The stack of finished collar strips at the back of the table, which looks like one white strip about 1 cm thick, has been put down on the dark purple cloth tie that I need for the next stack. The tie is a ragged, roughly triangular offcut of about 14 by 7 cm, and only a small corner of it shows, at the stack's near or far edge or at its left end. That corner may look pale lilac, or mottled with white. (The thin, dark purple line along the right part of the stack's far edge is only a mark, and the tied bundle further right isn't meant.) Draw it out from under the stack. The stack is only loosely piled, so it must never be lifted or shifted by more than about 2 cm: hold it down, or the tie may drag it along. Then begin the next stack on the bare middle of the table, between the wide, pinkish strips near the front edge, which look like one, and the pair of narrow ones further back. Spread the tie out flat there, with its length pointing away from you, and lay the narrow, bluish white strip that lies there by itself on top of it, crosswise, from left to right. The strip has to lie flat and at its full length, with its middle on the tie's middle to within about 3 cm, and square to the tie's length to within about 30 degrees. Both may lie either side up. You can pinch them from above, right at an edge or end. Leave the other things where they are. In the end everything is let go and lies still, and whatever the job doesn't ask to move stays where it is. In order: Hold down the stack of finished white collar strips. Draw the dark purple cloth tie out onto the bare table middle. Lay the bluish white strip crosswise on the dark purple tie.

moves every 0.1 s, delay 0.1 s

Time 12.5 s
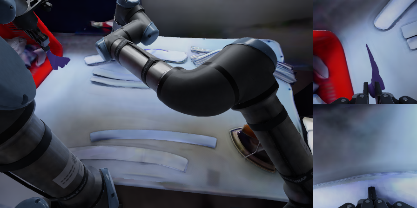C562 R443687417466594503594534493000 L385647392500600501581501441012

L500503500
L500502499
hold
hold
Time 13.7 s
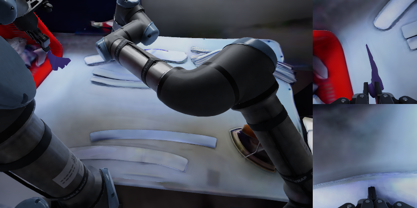C562 R443687417466594503594534493000 L385647392500600500581500441012

hold
hold
hold
hold
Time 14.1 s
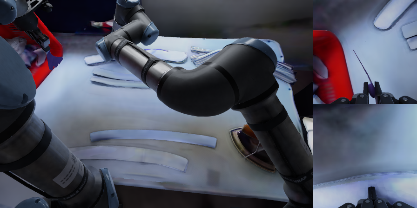C562 R443687417466594503594534493000 L385647392500600500581500441012

hold
hold
hold
hold
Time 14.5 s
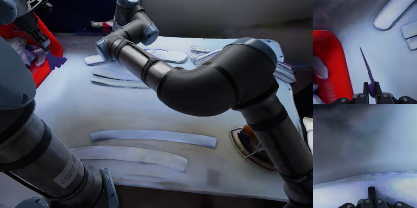C562 R443687417466594503594534493000 L385647392500600500581500441012

hold
hold
hold
hold
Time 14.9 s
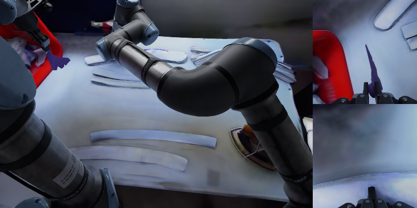C562 R443687417466594503594534493000 L385647392500600500581500441012

hold
hold
hold
hold
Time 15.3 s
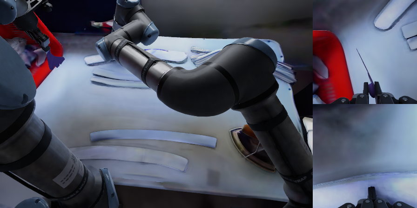C562 R443687417466594503594534493000 L385647392500600500581500441012

hold
hold
hold
hold
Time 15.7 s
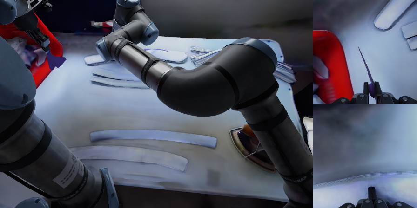C562 R443687417466594503594534493000 L385647392500600500581500441012

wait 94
R503489500 L510500498
R507478500 L519500496
R516463496 L536501492500497500490
R525449493 L549500489500495500490
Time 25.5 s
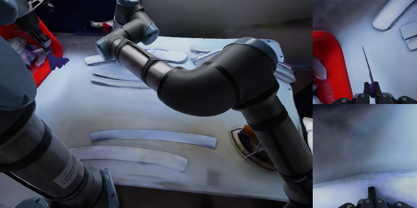C562 R444685417466594503594534492000 L387648392500600500581500441011

R544450480500501499500 L560500487500489500490
R560454468499502498500 L567500485500483500490
R575465456499502496500 L575500483500476500490
R585473447499503495500 L581501481500470500490
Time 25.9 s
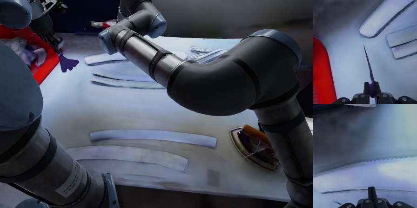C562 R453674413467594502594533492000 L400648389500600500585500448011

R591480441499504494514 L587502480500464500490
R595485438499504493500 L592503478500460500490
R597487436499505492510 L594504478500457500490
R598488436499505491510 L596504477500455500490
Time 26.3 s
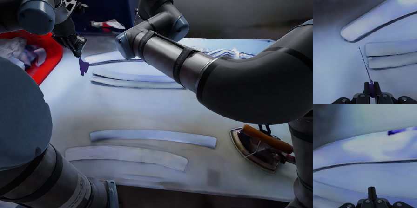C562 R474669400471596502595529489004 L420648384500600500596500473011

R598489435499506490507 L597504477500453500490
R598489435498506490500 L597504477500453500490
R594491432498507490508 L598504476500454500490
R590494428498507489510 L598504476500455500490
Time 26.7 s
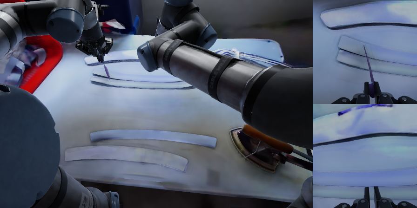C562 R497666384479598502596521484011 L443650379500600500599500511011

R581500421498507489513 L598504476500459500490
R574505416498506489511 L598504476500462500490
R565509411498506490513 L598505477500468500490
R558513408499506491510 L598504478500474500490
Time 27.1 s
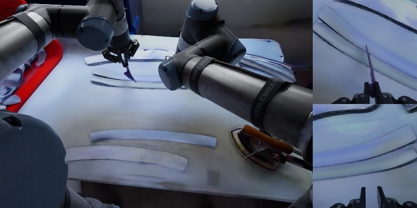C562 R517666366488599501597512478021 L467651373500600500589500545010

R554515406499505492507 L591505479500481500490
R551516405499505492500 L585505479500488500490
R550517405499504493500 L566508478500493500490
R550517405499503494500 L548511478500496500490
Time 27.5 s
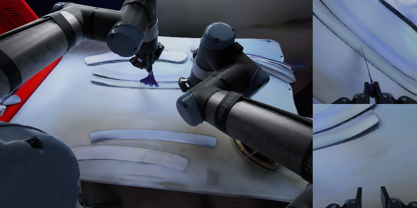C562 R529669344495600501596505474030 L489652367500600499580500560010

R548517409499502496500 L524516471
R546517412500502497500 L505520466
R538514427 L491523458
R531512440 L482522453
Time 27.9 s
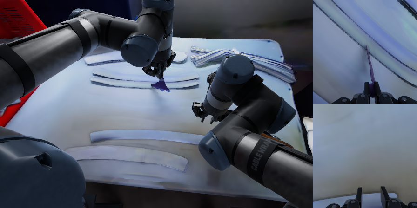C562 R541672321500600500596500472030 L496656361500600499579501562010

R521508460 L478525451
R513505475 L476527450
R508503486 L476532452
R504502493 L477536454
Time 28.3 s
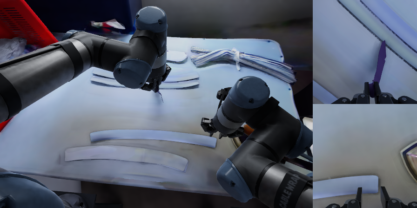C562 R546675310500600500596500471030 L492662350500600499578501562010

R502501496 L478540457
R501501498 L479543459
L481546462
L482548464
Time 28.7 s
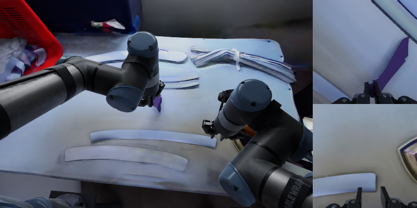C562 R547675309500600500596500471030 L486671339500600499578501562010

L485544469
L487539474
L491528482
L494518489
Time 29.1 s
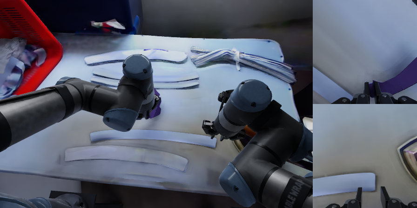C562 R547675309500600500596500471030 L482682332500600500578500562010

L497510494
L498505497
L499502499
hold
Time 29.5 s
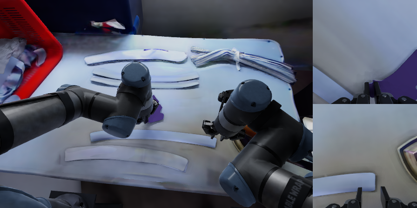C562 R547675309500600500596500471030 L481685329500600500578500562010

hold
L501498501
L501498501
L501498501
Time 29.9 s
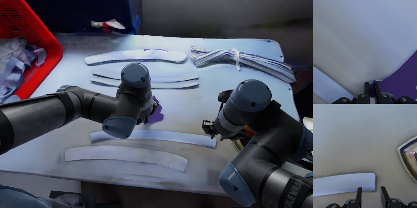C562 R547675309500600500596500471030 L481686329500600499578500562010

L501498501
hold
hold
hold
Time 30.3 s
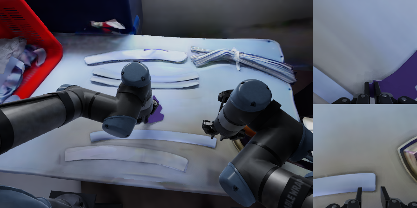C562 R547675309500600500596500471030 L481685329500600499578500562010

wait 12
L500501500
L500502500
L500502500500500500517
L500502500500500500517
L500501500500500500517
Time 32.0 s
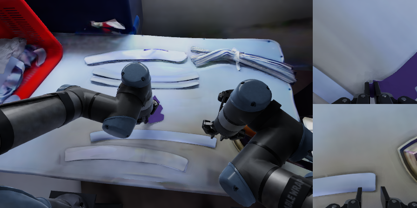C562 R547675309500600500596500471030 L481685329500600500578500562010

L500501500500500500517
L500500500500500500514
hold
hold
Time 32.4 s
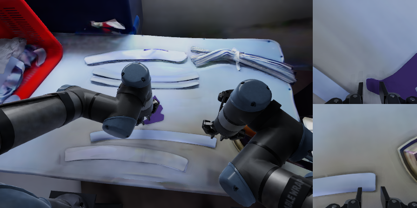C562 R547675309500600500596500471030 L481686329500600500578500562026

hold
hold
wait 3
L500489500
L500477500
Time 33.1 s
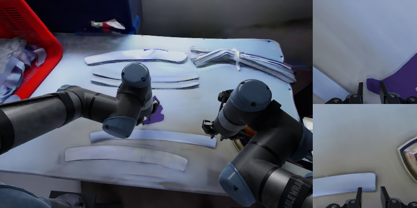C562 R547675309500600500596500471030 L481686329500600499578500562026

L493463499501503500500
L485453498501506500500
L463455492501510500500
L442460486500514500500
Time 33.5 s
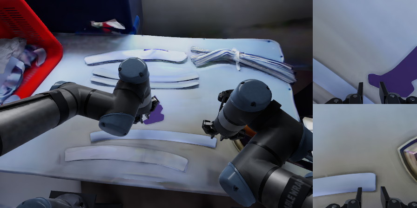C562 R547675309500600500596500471030 L480678329500600500580500560026

L423471481500518500500
L411482476500521500500
L405493474500522500500
L403502473500523500500
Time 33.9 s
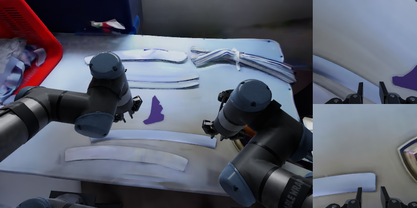C562 R547675309500600500596500471030 L463670326500600500587500549026

L405510474500522500500
L409515475500521500500
L423515478500517500500
L437514482500513500500
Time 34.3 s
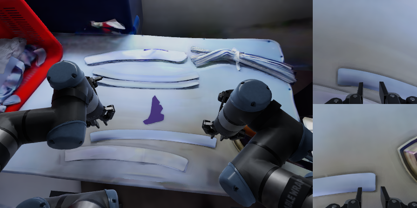C562 R547675309500600500596500471030 L440672320500600500595500532026

L458510487500509500500
L474506492500505500500
L486503496
L493502498
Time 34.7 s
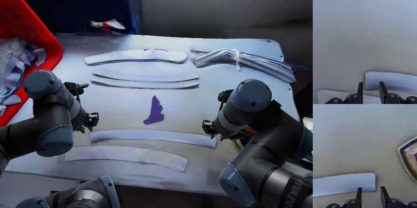C562 R547675309500600500596500471030 L428674317500600500597500524026

L497501499
hold
hold
hold
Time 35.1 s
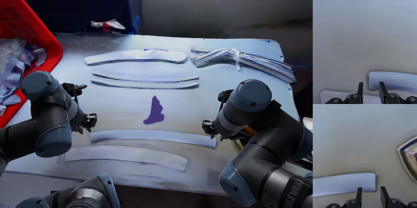C562 R547675309500600500596500471030 L427675316500600500597500523026

hold
R502510499 L502509498500499500500
R503520498 L503519495500497500500
R503529498500501500500 L504528494500496500500
R503534498 L504534493500496500500
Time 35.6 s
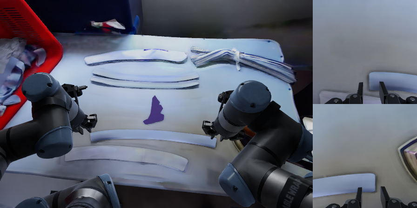C562 R547677309500600500596500471030 L427676316500600500597500524026

R502532498 L503533495500497500500
R502529499 L502529496
R501520499 L502521498
R501513500 L501513499
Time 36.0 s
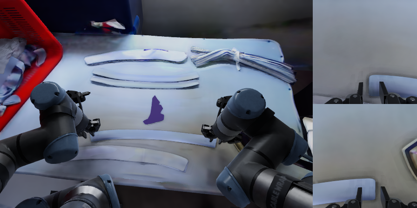C562 R548684308500600500596500470030 L427684315500600500596500526026

R501507500500501500470 L501507499500499500474
R500503500500501500470 L501504500500500500474
R500502500500501500470 L501502500500500500474
hold
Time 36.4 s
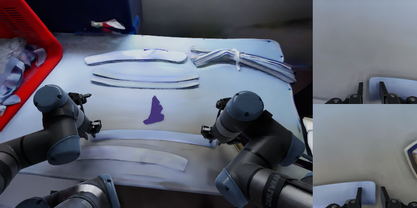C562 R548687308500600500595500470025 L428686314500600500596500527022

R500500500500500500479 L500500500500500500483
R501500500500500500492 L500500500500500500493
R501500500500500500492 L499500500500500500493
R501500500500500500492 L499500500500500500493
